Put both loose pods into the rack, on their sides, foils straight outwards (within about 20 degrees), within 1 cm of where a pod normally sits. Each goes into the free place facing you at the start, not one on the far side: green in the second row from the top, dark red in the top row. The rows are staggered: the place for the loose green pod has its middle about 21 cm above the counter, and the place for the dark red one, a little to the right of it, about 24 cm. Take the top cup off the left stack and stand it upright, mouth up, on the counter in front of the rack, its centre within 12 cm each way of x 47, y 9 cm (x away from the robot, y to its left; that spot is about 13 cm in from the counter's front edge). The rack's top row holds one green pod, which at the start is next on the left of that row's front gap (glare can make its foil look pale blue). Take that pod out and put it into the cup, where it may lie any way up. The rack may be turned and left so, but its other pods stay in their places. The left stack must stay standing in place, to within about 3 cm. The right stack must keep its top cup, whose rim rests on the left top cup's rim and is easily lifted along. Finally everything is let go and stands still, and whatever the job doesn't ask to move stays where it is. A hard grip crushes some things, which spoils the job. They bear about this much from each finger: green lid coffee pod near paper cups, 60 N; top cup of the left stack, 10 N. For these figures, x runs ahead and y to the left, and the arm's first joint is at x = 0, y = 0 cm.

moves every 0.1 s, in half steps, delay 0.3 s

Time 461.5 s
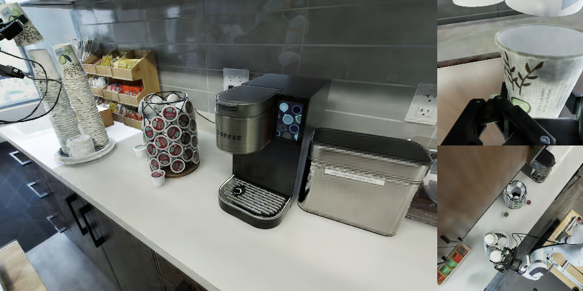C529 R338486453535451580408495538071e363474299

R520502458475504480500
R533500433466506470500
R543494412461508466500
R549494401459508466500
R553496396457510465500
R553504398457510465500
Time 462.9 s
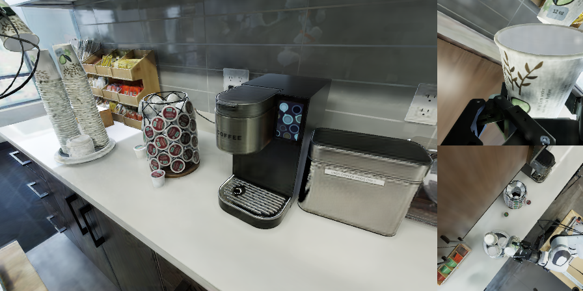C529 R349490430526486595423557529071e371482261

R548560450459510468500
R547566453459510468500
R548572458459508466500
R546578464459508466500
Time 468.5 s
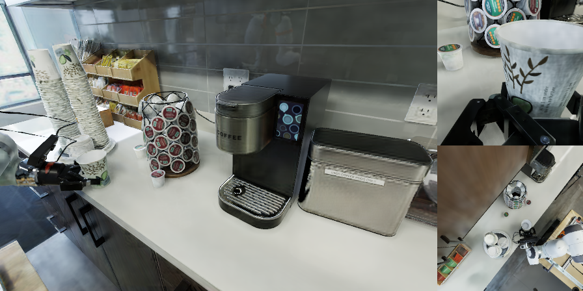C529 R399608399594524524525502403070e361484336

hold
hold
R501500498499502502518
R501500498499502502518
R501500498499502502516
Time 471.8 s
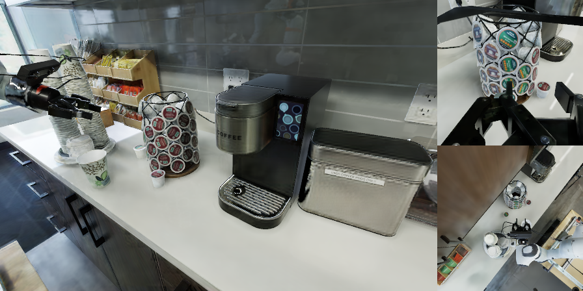C529 R403556413592537507507502400060e363474305

R547484534497500497500
R545488534
R539492532
R536496530
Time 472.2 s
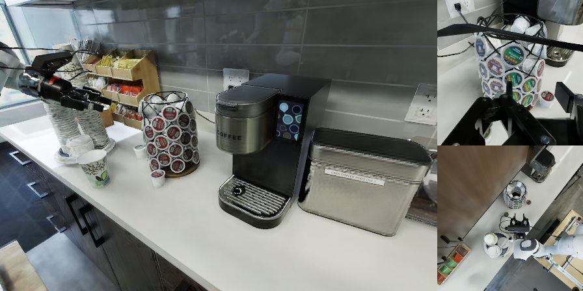C529 R411551416592539506505502400060e364474305

R532498529495498496500
R530498528
R531496526497498497500
R531496526
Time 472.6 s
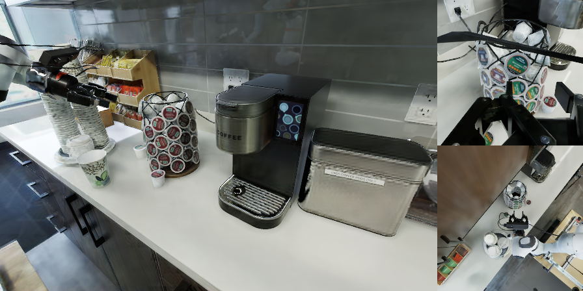C529 R415549418592539505504502400060e364474306

R528500523
R522502521495498496500
R518504520495498496500
R516506519495498496500
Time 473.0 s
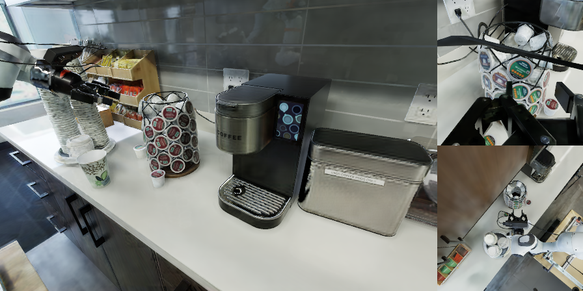C529 R417548420592540504504502400060e365475307

R515506516495498496500
R516506514495498496500
R514506514
R511504510
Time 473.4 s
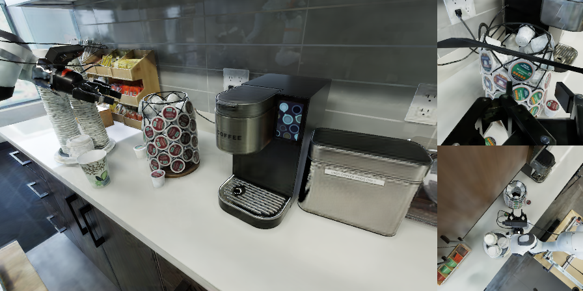C529 R418548420592540504504502400060e365475308

R504502506
hold
R498496499
R498496499
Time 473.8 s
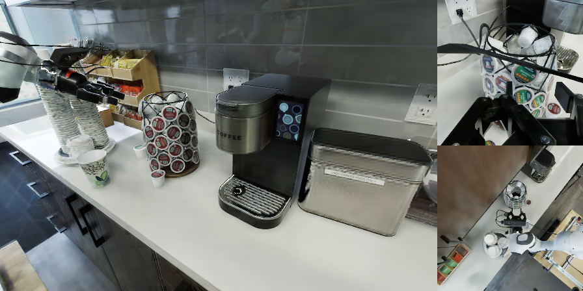C529 R420549422592539504504500400060e365475310

R499496497
R497498497
R497498497
R497498497
R497498497
R497498497
R497498497
R524510498
R542518501500498500500
R559524503
R562530500
R551528500500498500500
R540528500
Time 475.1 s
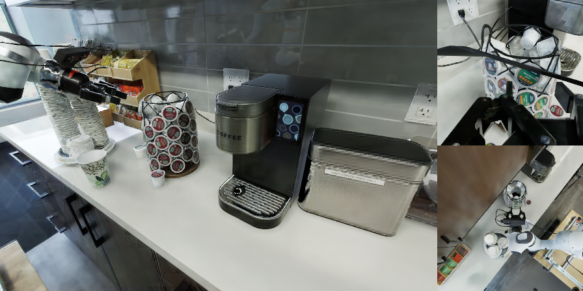C529 R423549423592539505505500400060e366475310

R532526501
R527524502
R525522501
R525522501
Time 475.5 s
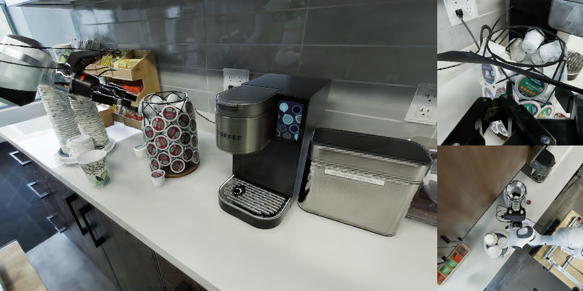C529 R430551423592539506506500400060e367475311

R523522500
R522520499
R519520501
R515518499
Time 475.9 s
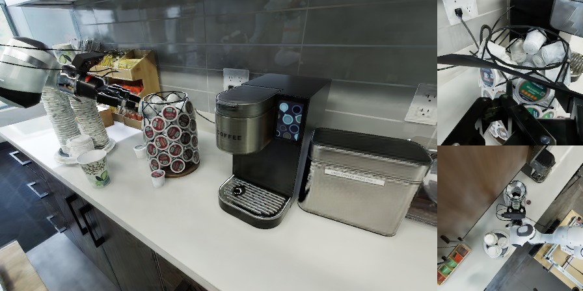C529 R433552423592539506507500400060e368475311

R511518500
R509516499
R508516501
R508514501
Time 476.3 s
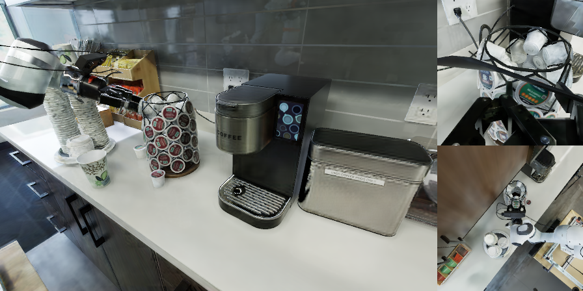C529 R434553423592539506507499400060e368475312

R509514499
R507514498
R504510500
R502506501
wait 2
